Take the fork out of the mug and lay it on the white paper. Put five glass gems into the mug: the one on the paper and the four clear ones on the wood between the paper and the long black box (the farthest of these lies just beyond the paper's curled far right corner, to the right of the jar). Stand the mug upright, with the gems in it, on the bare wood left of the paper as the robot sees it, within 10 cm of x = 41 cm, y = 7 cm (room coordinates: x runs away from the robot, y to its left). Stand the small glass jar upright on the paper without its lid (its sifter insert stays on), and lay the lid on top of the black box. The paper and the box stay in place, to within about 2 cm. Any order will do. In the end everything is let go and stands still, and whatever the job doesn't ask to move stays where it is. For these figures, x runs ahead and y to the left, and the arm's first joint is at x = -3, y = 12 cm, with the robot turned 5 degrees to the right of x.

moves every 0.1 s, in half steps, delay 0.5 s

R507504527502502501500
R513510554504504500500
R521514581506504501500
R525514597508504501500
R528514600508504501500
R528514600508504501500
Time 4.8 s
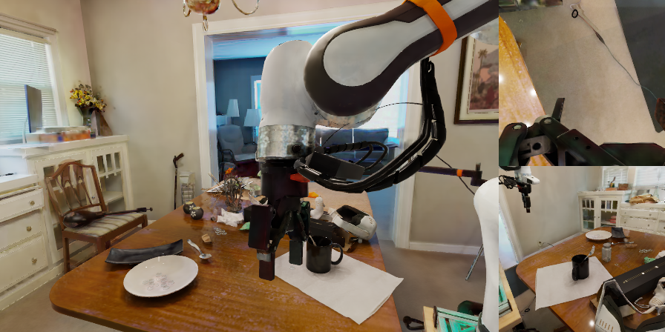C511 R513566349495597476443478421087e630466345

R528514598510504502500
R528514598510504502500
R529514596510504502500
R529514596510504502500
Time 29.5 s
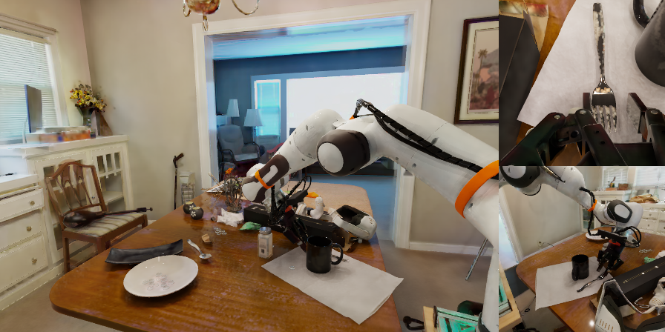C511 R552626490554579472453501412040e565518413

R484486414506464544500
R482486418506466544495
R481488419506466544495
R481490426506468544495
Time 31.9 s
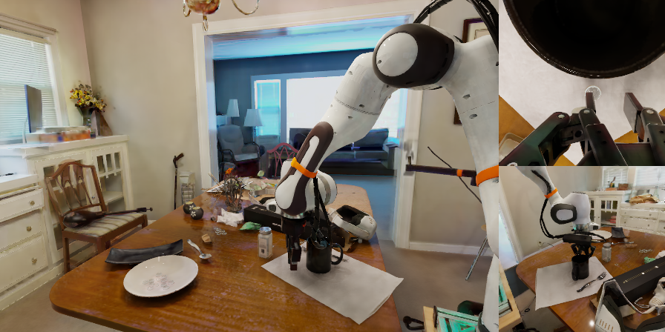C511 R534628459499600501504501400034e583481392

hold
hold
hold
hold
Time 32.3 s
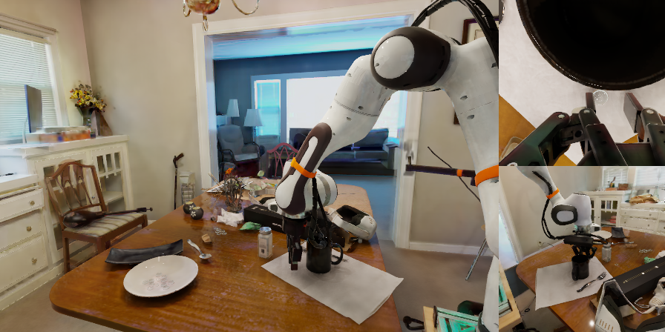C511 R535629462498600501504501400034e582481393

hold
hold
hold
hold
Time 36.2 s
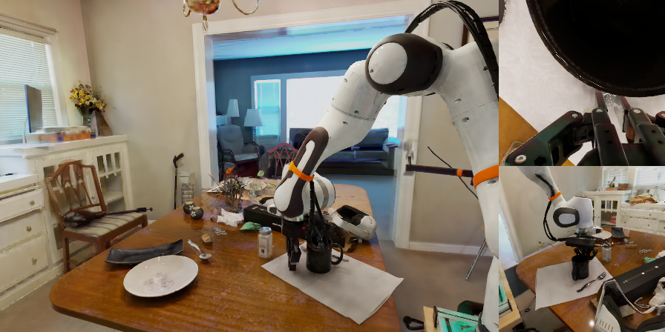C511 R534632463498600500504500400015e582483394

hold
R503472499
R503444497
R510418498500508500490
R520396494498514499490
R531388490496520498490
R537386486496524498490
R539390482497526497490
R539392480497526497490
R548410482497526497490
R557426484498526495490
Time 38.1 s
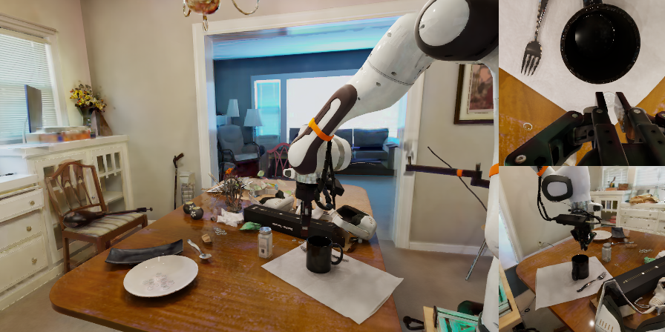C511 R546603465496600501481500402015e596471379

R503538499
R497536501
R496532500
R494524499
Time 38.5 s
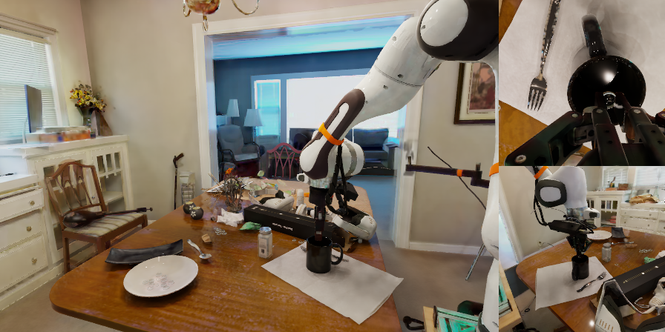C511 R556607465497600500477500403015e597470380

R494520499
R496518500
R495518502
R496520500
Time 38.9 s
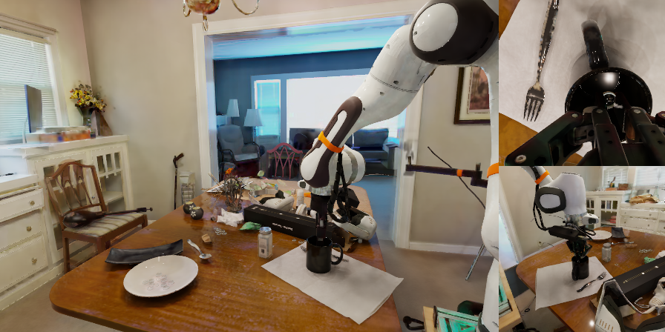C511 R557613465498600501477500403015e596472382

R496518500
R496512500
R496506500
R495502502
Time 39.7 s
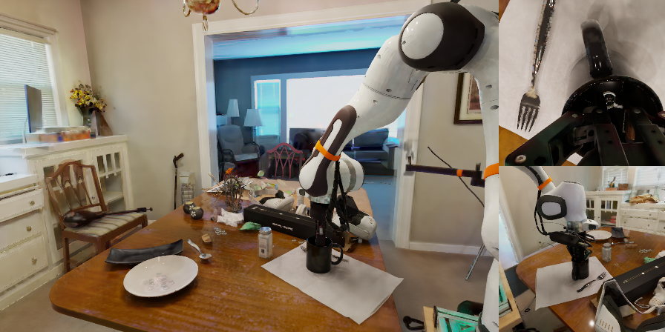C511 R557619464498600501477500403015e593474385

hold
hold
R500500500500500500514
R500500500500500500505
R500500500500500500505
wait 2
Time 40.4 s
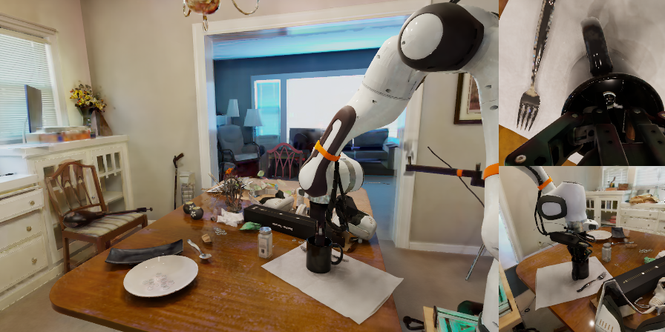C511 R557618464498600501477500403015e593474385

hold
hold
hold
hold
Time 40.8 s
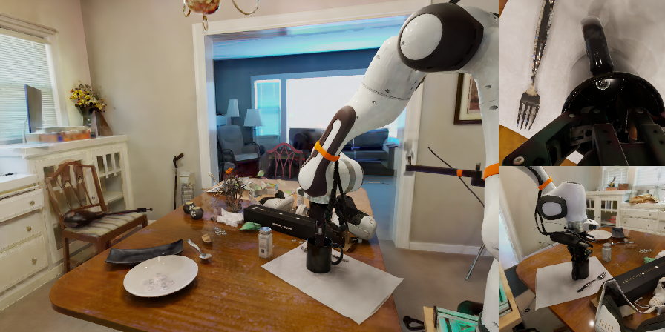C511 R556619465498600501477500403019e593474386

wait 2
R502472501
R502446501
R503420499500500500506
R505400494498500499506
R487408499499504497511
R471424507499508497506
R451452516498514495511
R439476523498516495506
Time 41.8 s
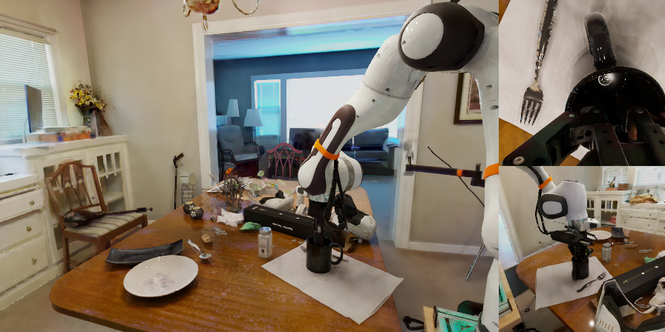C511 R555615466497600502477501403021e594473384

R432492531496518494512
R429502536497518492507
R427508542497520492512
R426508544497520492506
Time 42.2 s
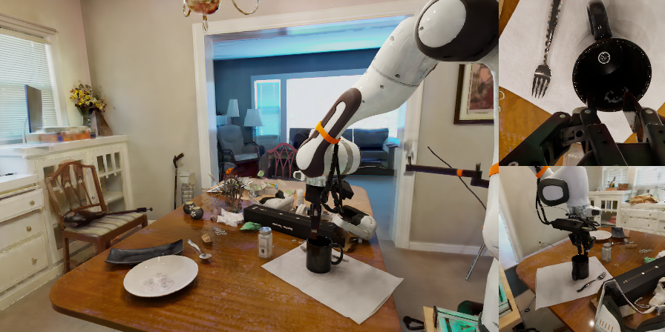C511 R552604468495600502476501403033e596471380

R425506545497520492510
R425504545497520492505
R450504534496516494500
R455504532498514495506
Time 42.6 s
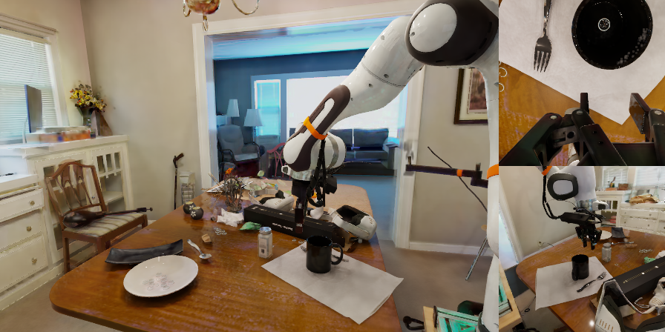C511 R540601471495600502470501405045e593473382

R460502530498514495506
R460500526498514495505
R470500519496512494500
R474500515496512494506
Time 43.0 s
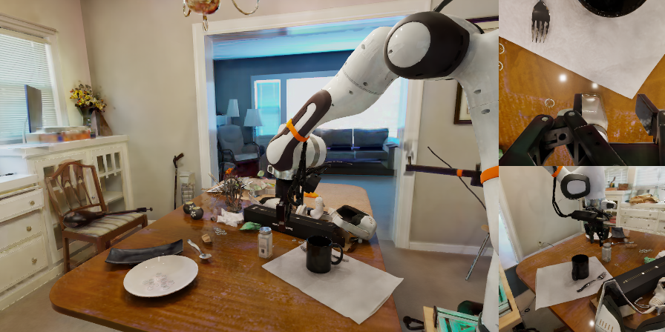C511 R528602477495600502463500407056e586477388

R478500514498510495506
R481500513498510495505
R484500511498510495500
R487498510498510495500
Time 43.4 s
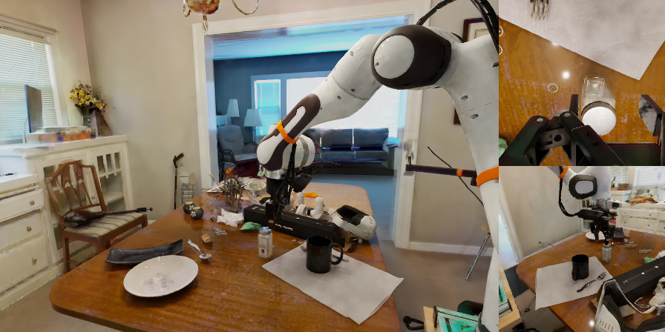C511 R521602481496600503459500409062e582481391

R487498510498510495500
R487498510496508494500
R490498509496508494500
R495500506498508495500
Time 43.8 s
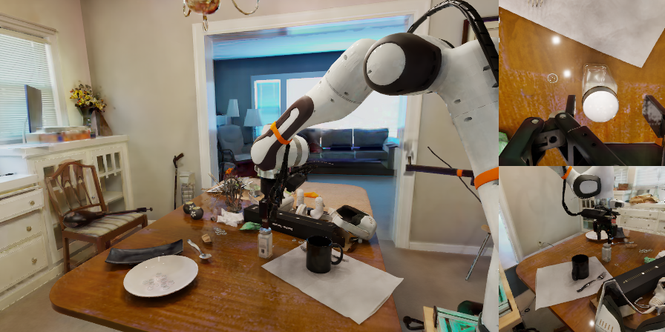C511 R517603484496600503456500410068e579483393

R501500503498508495500
R504500500498506495500
R507498499498506495500
R507498499498506495500
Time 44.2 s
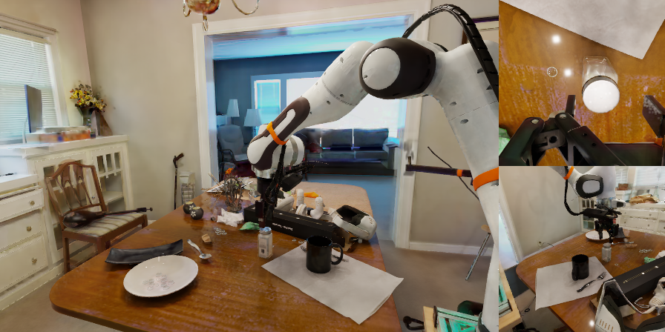C511 R514603485496600502455500411068e578485394

R506498501498504495500
R506498501
R504500502
hold
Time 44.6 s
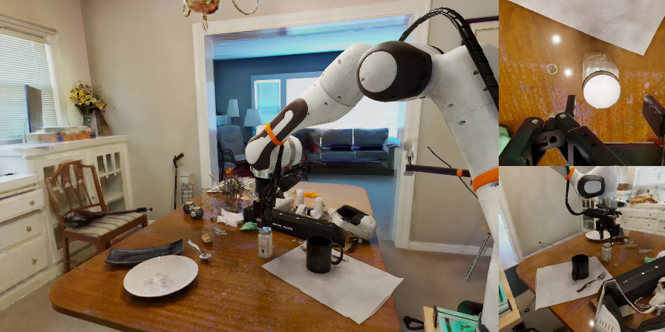C511 R513603485496600502454500411068e577486395

hold
hold
hold
hold
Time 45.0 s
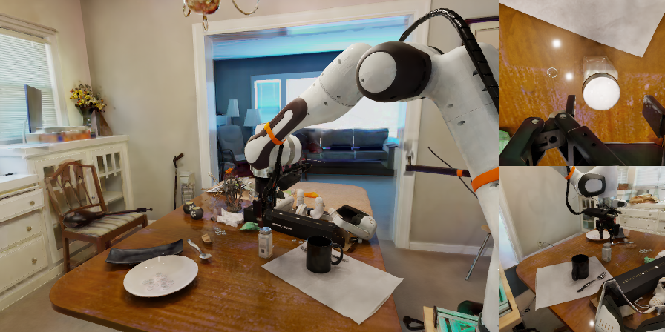C511 R514602485498600501452500412068e577486395

hold
hold
hold
R499522502
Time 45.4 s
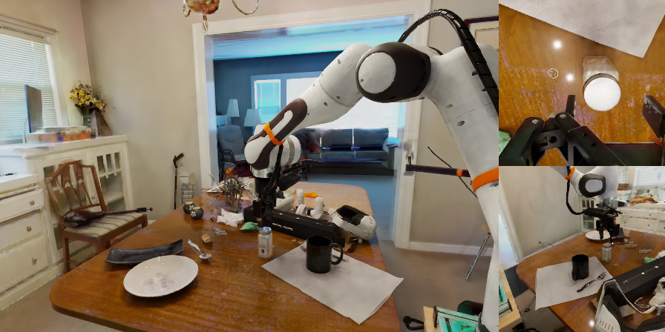C511 R514603485499600501452501412068e577486395

R498540504
R498544505
R497548507
R493544510
R493538510
R491532509505500504500
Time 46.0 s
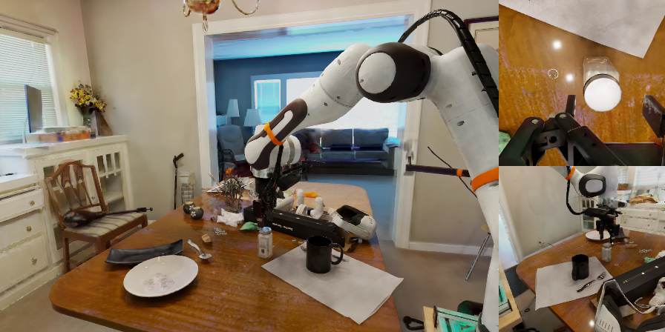C511 R514604485499600501452500412068e576487396

R491524509505500504500
R491520509505500504491
R492518507505500504491
R492520507503500503493
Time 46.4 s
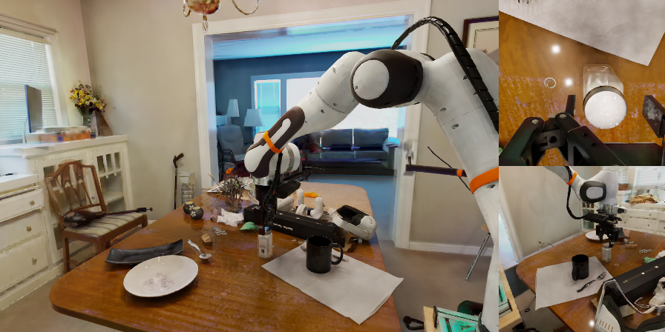C511 R515611485500600500452500412068e575489398

R495520506
R494516508
R492510507504500506500
R492506507504500506500
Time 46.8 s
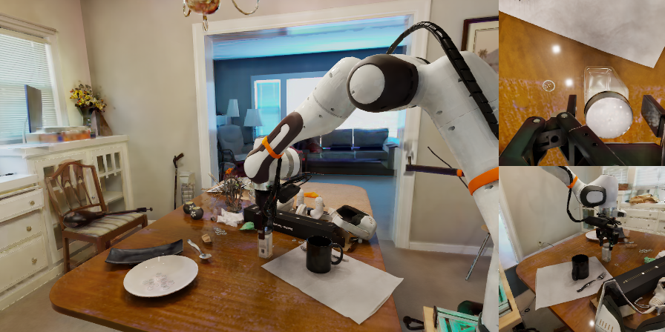C511 R515614485500600500452500412059e574491399

R492504507504500506500
R493502506
R493502506
R495504502
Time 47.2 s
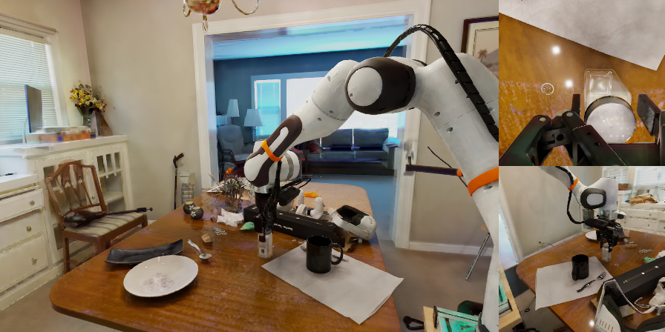C511 R515616485501600500452500412059e573492399

R498504499
R502502496
R502500496
R502500496
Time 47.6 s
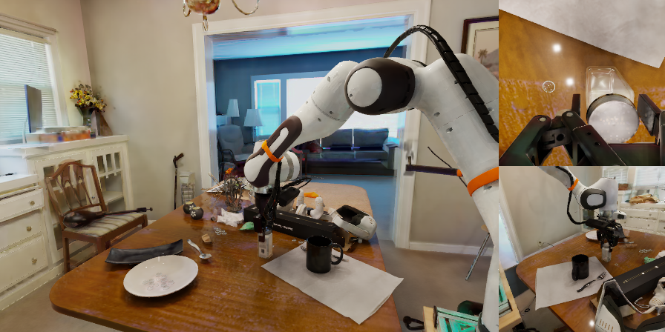C511 R514616486500600501452501412059e573492400

R503498497
R503498497
R503496499
R501496498
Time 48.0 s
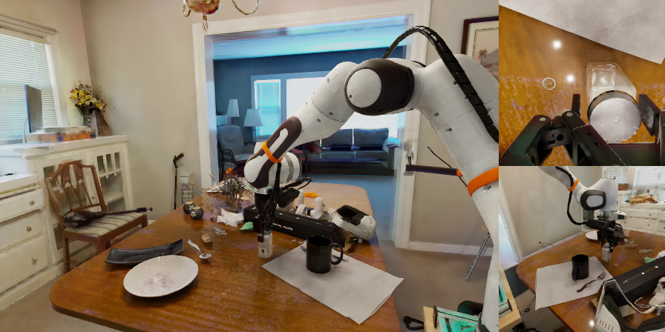C511 R513617486498600502451501413059e573492400

R501496498
R501496498
R501496498
R501496498
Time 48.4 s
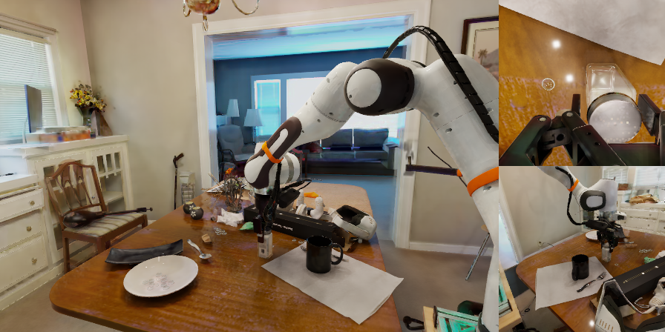C511 R514617486498600502452500412059e573492400

R501496498
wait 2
R501500498498500499460
R501500498498500499460
R501500498498500499460
R501500498498500499460
R501500498498500499460
R501500498498500499460
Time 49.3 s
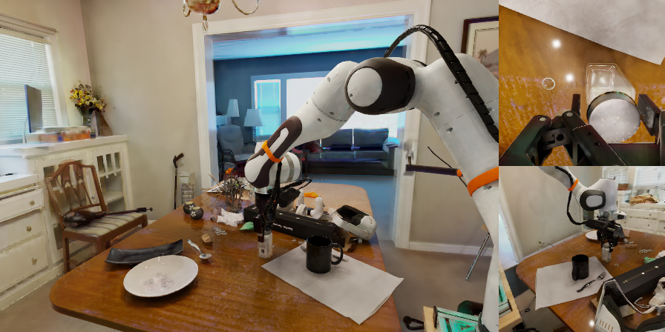C511 R514617486498600502452500412058e573492400

R501500498498500499460
hold
hold
hold
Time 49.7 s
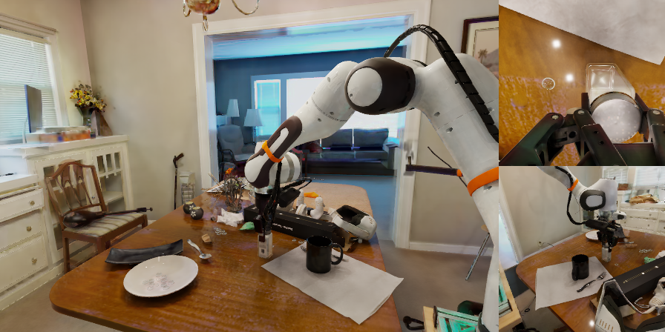C511 R514617486498600502452500412043e574492400

hold
R504484500501504498490
R511468496501508498490
R522466490503524499490
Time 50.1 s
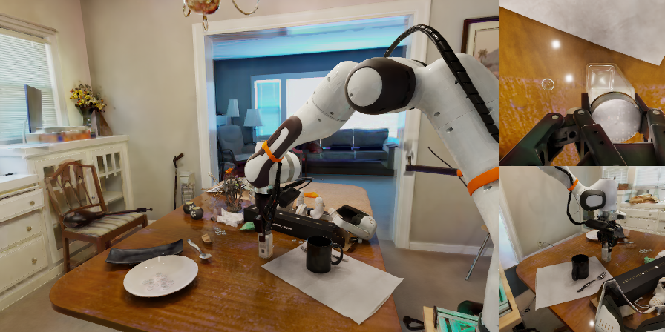C511 R514617486498600501452500412043e574492400

R531468485503538499490
R539478476503548499490
R544486469503552499490
R546490466504556500490
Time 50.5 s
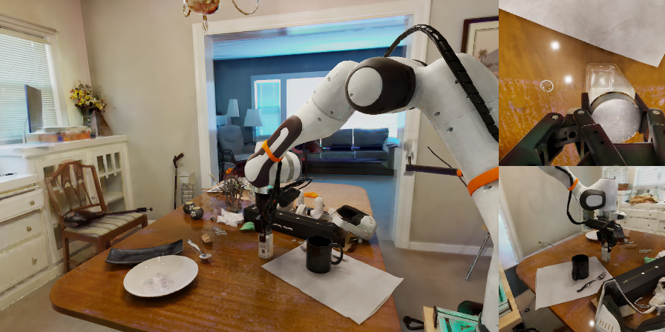C511 R514616485498600500452500412043e574491399

R543492467506556501490
R542490469506556501490
R542490470506556501490
R541490472508556501490
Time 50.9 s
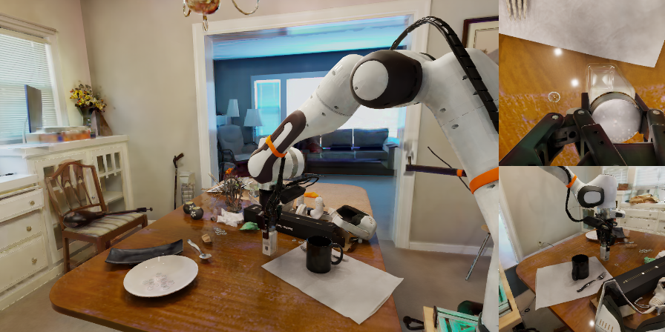C511 R518613484499600500439499421043e576488397

R537490477508552501490
R528492482507542503490
R520494485507536503490
R516498489507536503490
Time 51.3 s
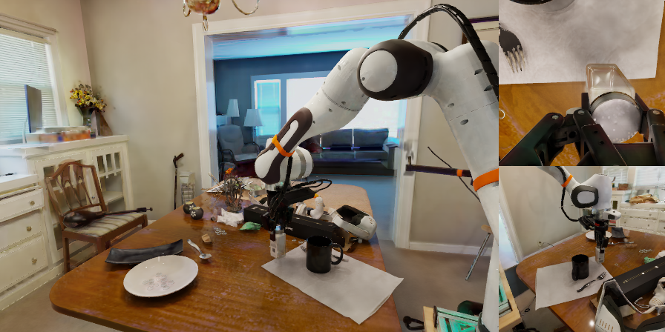C511 R526613479501600499418500442043e578484393

R509498495508526501490
R503502499508518501490
R499506502508512501490
R497510503508508501490
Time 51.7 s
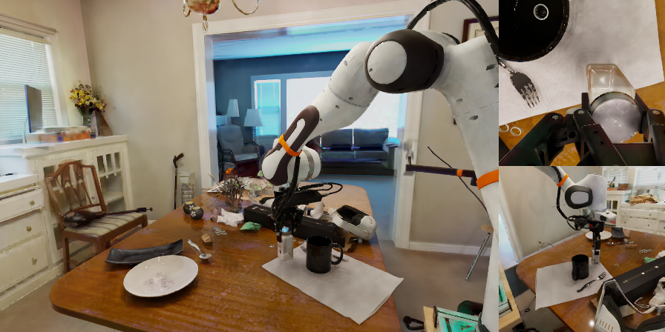C511 R532613475501600499408500461043e579481390

R498514505508506501490
R497512507506506501490
R496508509506506501490
R493506510508506501490
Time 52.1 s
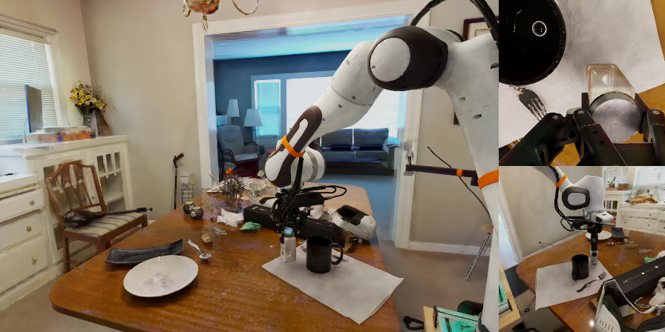C511 R533614474501600499405501469043e580481389

R492504512508506501490
R492504512508506501490
R492504512506506501490
R496504509506504501490
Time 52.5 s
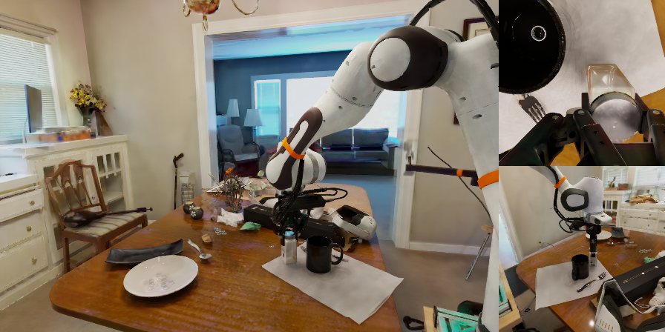C511 R534615473501600499405501470043e580481389

R497504507
R500502504
hold
hold
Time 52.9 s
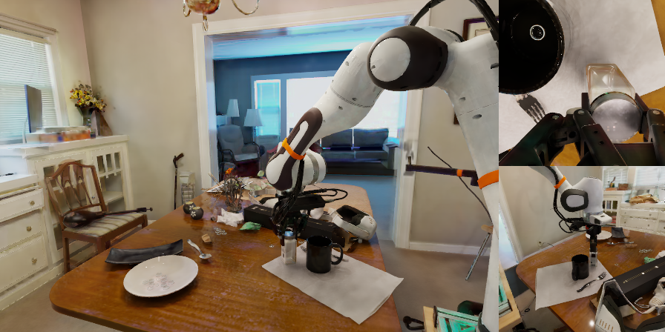C511 R533615474500600500404500471043e580481389

hold
hold
hold
R500500500498498499517
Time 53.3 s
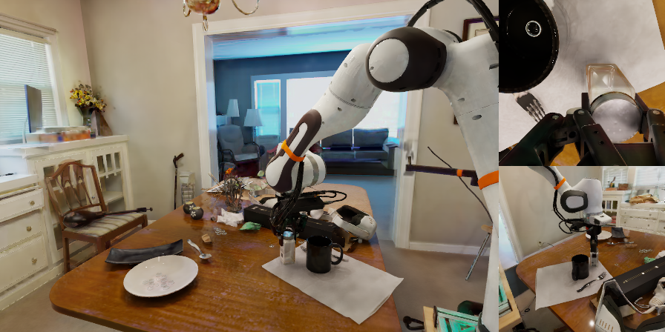C511 R533616474500600503404501472043e579481389

R500500500498498499517
R500500500498498499517
R500500500498498499512
hold
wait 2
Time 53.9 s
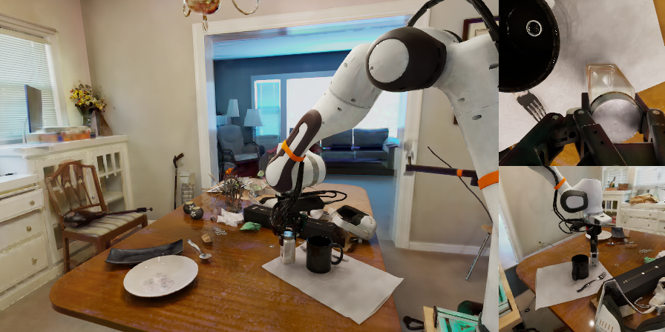C511 R533616475500600503404501472048e579481389

hold
hold
hold
hold
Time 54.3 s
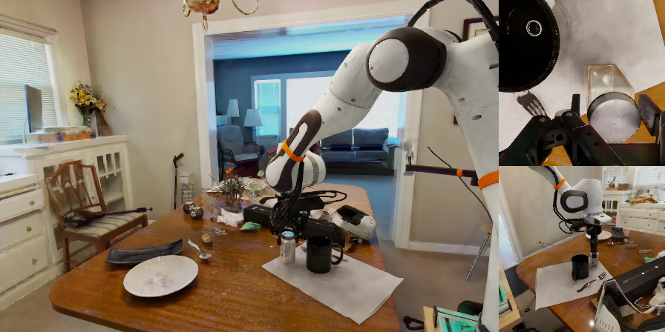C511 R533616475500600503404501472060e579481389

hold
R502490501
R502476501
R502464501
R501454498
R503460497
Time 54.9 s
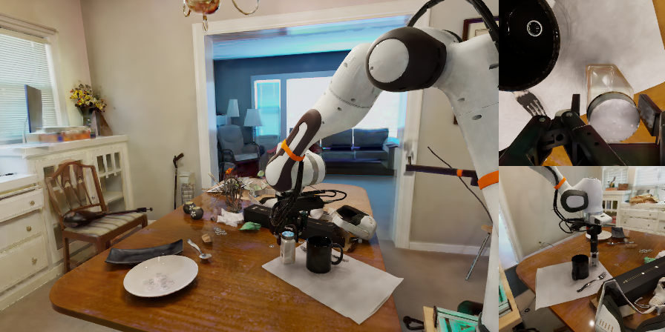C511 R533616475500600502404501472060e579481389

R505470494
R507482494
R508490493
R508492493
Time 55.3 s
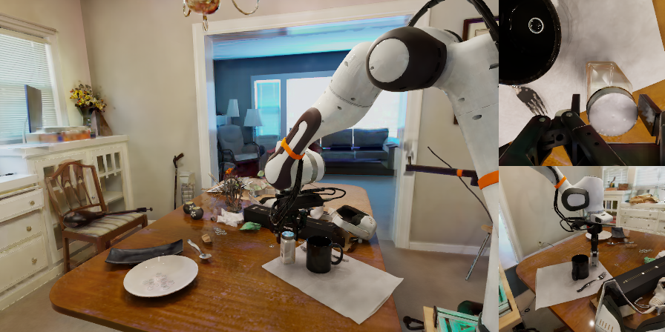C511 R532613475501600502404501471060e580481389

R508492493
R508492493
R506494492
R503496493
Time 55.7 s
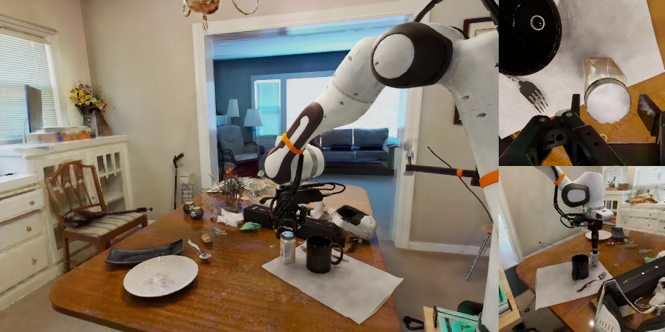C511 R532611476500600502405501470060e581479388

R501498494
R500500496
hold
hold
hold
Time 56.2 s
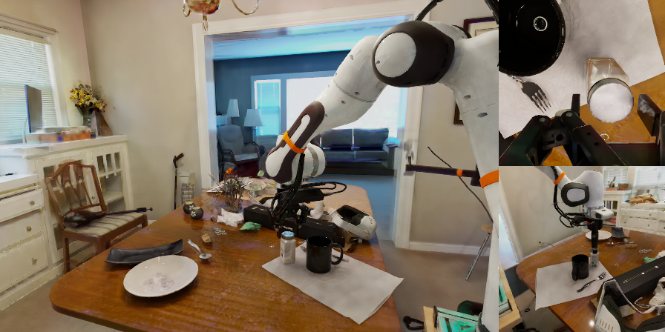C511 R533610475500600502404501471060e581479387

hold
hold
hold
hold
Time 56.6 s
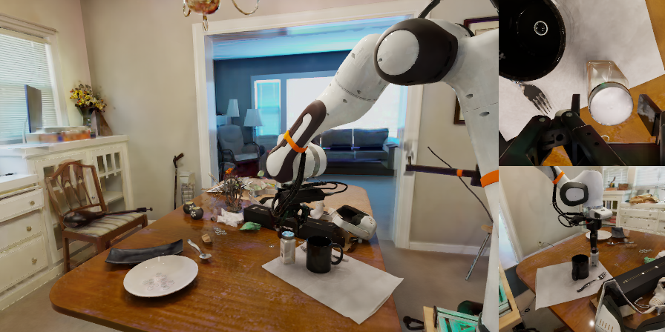C511 R533609474500600502404501472060e582478387

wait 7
R498502504502500501460
R499502502502500501460
R499502502500500500460
R500502500500500500460
R501502498500500500460
